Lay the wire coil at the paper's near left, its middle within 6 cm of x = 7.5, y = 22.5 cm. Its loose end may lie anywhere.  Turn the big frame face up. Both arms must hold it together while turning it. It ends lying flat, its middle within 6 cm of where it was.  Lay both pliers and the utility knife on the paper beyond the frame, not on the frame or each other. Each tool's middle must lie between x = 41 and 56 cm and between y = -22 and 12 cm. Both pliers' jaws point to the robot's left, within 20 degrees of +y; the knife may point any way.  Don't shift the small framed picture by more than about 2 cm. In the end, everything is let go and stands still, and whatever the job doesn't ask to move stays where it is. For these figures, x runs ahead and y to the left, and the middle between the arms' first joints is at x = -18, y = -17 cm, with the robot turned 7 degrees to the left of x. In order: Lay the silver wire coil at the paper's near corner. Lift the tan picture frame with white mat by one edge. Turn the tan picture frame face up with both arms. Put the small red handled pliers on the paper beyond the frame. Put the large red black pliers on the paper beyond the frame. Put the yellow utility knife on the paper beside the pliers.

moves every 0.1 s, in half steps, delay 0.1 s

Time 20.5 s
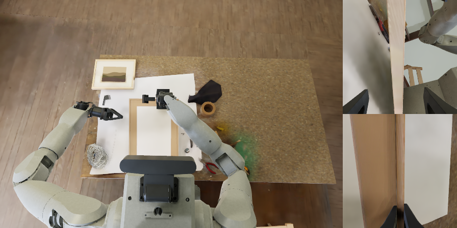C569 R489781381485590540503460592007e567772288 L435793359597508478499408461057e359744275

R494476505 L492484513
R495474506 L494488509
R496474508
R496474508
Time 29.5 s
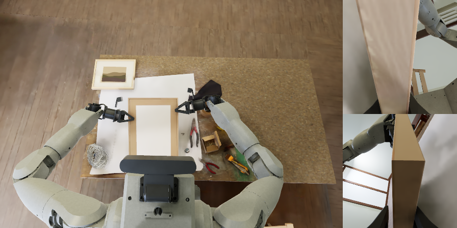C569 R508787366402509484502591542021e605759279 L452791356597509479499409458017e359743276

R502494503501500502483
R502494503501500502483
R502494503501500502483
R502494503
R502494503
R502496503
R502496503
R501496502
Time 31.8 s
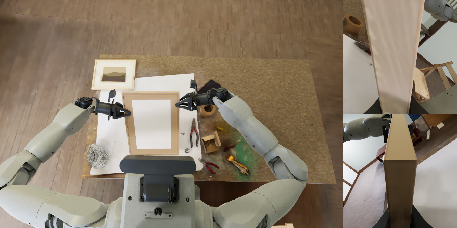C569 R508752361402518491504561579017e623743276 L452761354598517486499439420017e347728269

R496442461536498501490 L496454474534502500490
R496450461534498500490 L494458472534502500490
R495454459534500500490 L494462472534502500490
R495462456536500501490 L493470470536502501490
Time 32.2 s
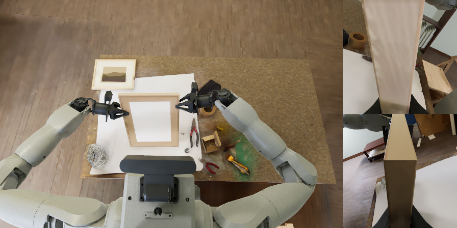C569 R507741354402520496504537593017e628738272 L452752350598519491499463407017e342721264

R495472456536500501490 L494478472536502501490
R495480456534498500490 L494486472534502500490
R495486456534498500490 L494490472534502500490
R494494455536500501490e516498461 L495494469534502500490
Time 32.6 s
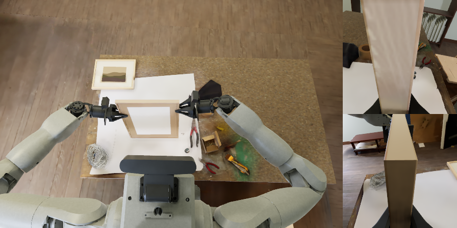C569 R507735347402522501503511599017e633734267 L451748346598520497499489401017e338715259

R496498454536500501490e517498458 L493498470536502501490
R494508455534500502490 L493506470536502501490
R495514456533500501490 L494510472534502500490
R495518456534500500490 L494518472534502500490
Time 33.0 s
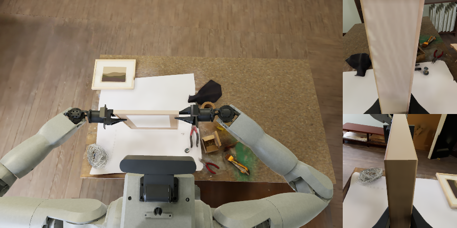C569 R506735339402521506503484599017e637732259 L451747341598520502499516401017e336709255

R495524456537500500490 L494522472536502501490
R495534459536500501490 L494530472536502501490
R495542459533502501490 L494534475536502501490
R495550459534502500490 L494542475536502501490
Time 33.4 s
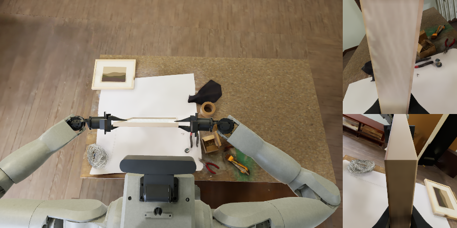C569 R505740331402519511502458591017e640730252 L450752337598517507499542409017e335706252

R496554461536502501490 L494546475534502502490
R494562465534500502490e497520458 L493552478534502502490
R495568466533500501490e492526459 L493558480534502500490
R494574472530502500490 L494564485532502499490e507538485
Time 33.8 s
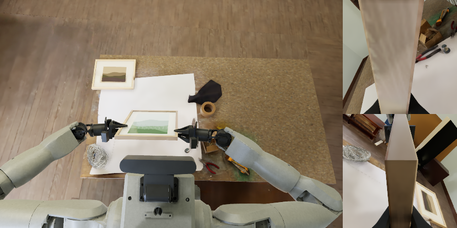C569 R505750324403516515501435576017e640731245 L450760333598515511499565424017e335707249

R497578475528502502490 L493566488528500502490e511546485
R496566481523502501490 L495560489524498499490e511542485
R497568485522502499490 L496568488523498498490e512548486
R498574487520502500490 L497572490520498497490
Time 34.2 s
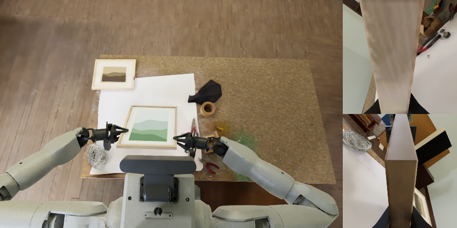C569 R504763320402514518500421561017e638736240 L449771331598512513498579439017e336714247

R496562491518502504490 L496556495517500500490
R495552494517504503490 L494546499516500501490
R495542496514504502490 L496538501516500501490
R498536497512504503490 L497534500513500501490
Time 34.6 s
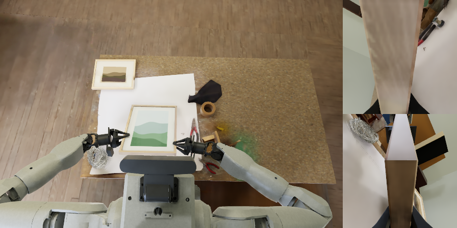C569 R504776317402512519500414551017e635742236 L449783329598510515499586449017e339723245

R498528497508504504490 L497524500507500500490
R496522498507504502490 L498518501506500501490
R496516501507504502490 L497516502507500500490
R497514502507504502490e488518487 L498512504507500500490
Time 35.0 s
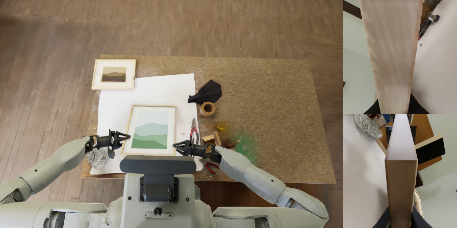C569 R504781316403511520499411546017e634744234 L449788329598509516499589455017e341727244

R498514501505504504490e488518487 L497512502e501500509
R497514500505504504490 L497510502506500501490e500496510
R496508501 L495504506
R498508504502504503490 L495504506
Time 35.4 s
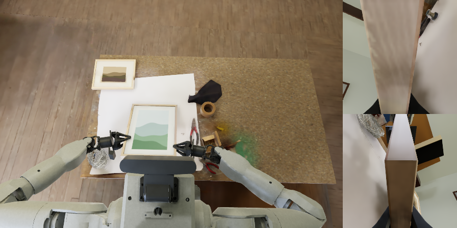C569 R504784316403510520499409542017e632746233 L449790328598508516499591458017e341728245

R500512503504504502490 L496510505504498502490
R498508501 L498508504
R498504501 L497504502
hold
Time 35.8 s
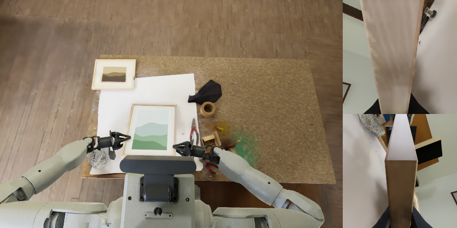C569 R504786316402510520499409541017e631748232 L449791329598508516499591459017e342729245

L498500504
L498500504
L498500504
hold
L498500504
L498500504
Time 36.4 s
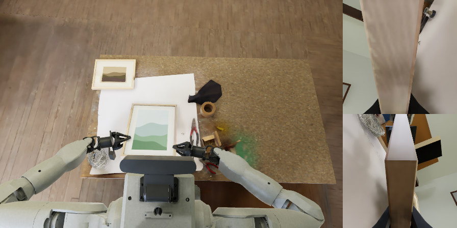C569 R504786316403509520500409541017e631748232 L449791328598508516499591460017e342729245

hold
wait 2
R500498500500500500533
R500498500500500500533
R499500498500498500528
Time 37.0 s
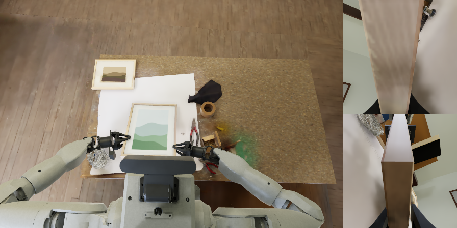C569 R504786316403508522501408540031e631748232 L448792329598509516498592460017e342729245

R498506494499498498509 L502496496
R499508496 L505496496
R500506497 L505496496
R500504497 L503496498
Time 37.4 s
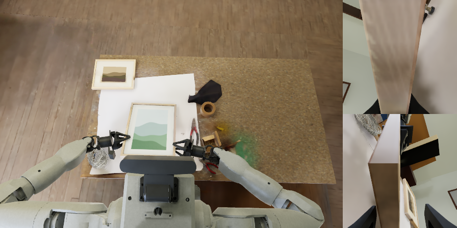C569 R504785316403508522501408540049e631748232 L448792329598510517497592460017e341729245

hold
R525494494
R551488488
R564472486
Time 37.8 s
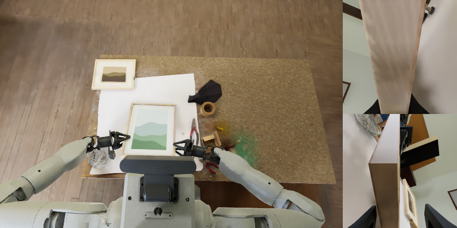C569 R506784316403507521502408540049e633745232 L448792329598510517497592460017e341729245

R562460487
R546456489
R532456489 L502504496503502500490
R523456491 L504508492506502501490e497494510
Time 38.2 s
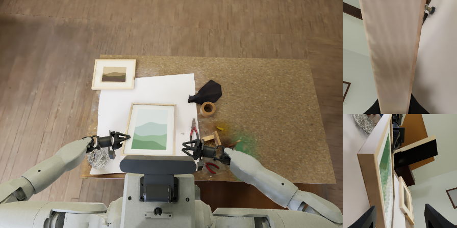C569 R516776314403508522501408540049e641732231 L448792329598510517498592460017e341729245

R527478486492506499500 L507518485515502507490e498492507
R539504482483512497500 L509522481522504513490
R552528472472516493500 L507528480529504519490
R561536465469520491500 L508532477527504517490
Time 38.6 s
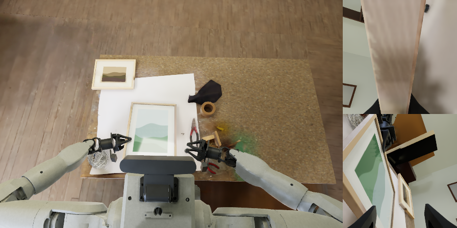C569 R522772312404510526503412546049e646720230 L449795327598512517494595471017e341728246

R563532464469522491506 L506534478527504517490
R560530464467520492506 L503536483527504517490
R557528466467520492506 L501536487526506516490
R554526468467522492500 L500536490523506515490
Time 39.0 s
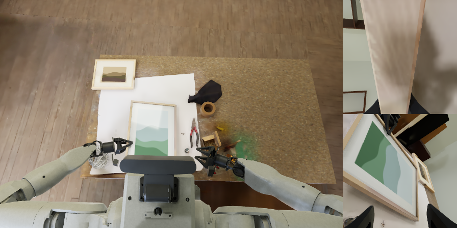C569 R533778306409521537508424564054e650704229 L450801323597518518484598490017e341729244

R550524471467522492505 L499526496518504511490
R546524471469520491500 L499518496511504509490
R546522474469520491505 L498518497505502511514
R544520475467522492500 L496520498502502516510
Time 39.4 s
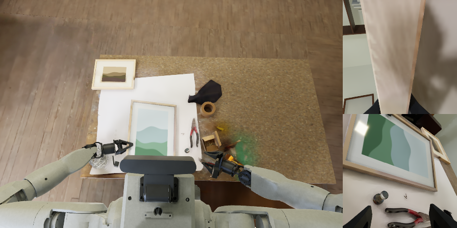C569 R543783301417535544517440578059e652690230 L449805323596521519478598500017e342730244

R543520474467522492500 L495530496502502526514
R543520474467520492500 L496530498504502529506
R543520474469520491505 L494532499505504531508
R544520475469522491505 L494534499505504531506
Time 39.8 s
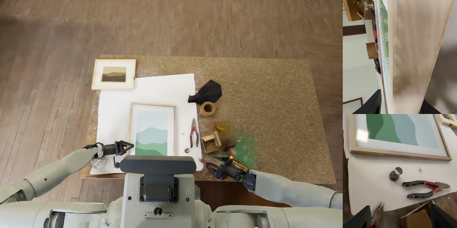C569 R551787297426549547528459587062e652679232 L449811322591536519463593499032e341729244

R541520475467520492506 L495524504504502526506
R541520475467520492500 L498516504504502519500
R542518477469522491505 L494506505504502519507
R543518474470522492500e493458520 L486500505505502524506
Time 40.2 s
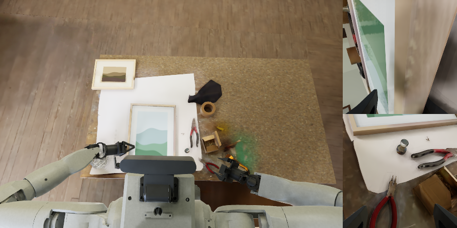C569 R560791293437563545540478589068e651671234 L449815321585549518450587500040e341728244

R543518474468520494500e493462520 L479500505504502526506
R543522471467520492500 L472502506503502525500
R534514482475516493500 L470504507504502522500
R525510487482512496500 L471504508505502521500
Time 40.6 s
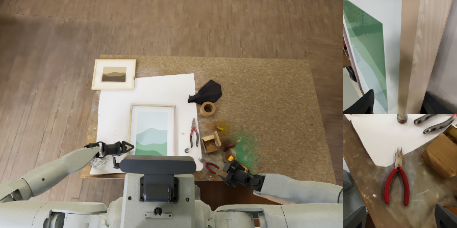C569 R567795288446575538553495585070e650665237 L446815321578560518439579500046e340725245

R514504492490506497500 L469486508506502515500
R508502497 L469464508504502509500
L468442511504500505500
L467438509505500506500
